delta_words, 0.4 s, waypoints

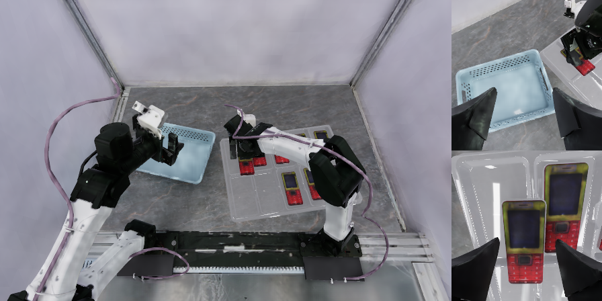R 57 799 441, -1 87 49, 100 -1 5, 76. L -184 568 368, 45 36 82, 86 8 -51, 80. Camera 857, -2 87 50, 100 3 0

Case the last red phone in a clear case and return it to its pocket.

R left 3 down 10 near 2 ccw 1 open 1 L right 0 tipaway 0 open 1
